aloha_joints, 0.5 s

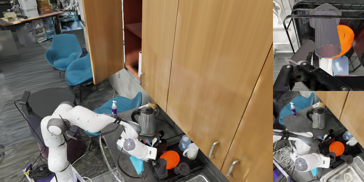R joints -32 2 -19 -126 46 152 -66, 433 -478 211, 55 -18 -81, 36 93 4, 88. Camera -252 -939 1341, 60 56 -57, 68 -73 0
[-0.557, 0.041, -0.329, -2.195, 0.809, 2.648, -1.156, 1.00]

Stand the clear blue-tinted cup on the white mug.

[-0.565, 0.249, -0.280, -2.071, 0.968, 2.726, -1.276, 1.00]
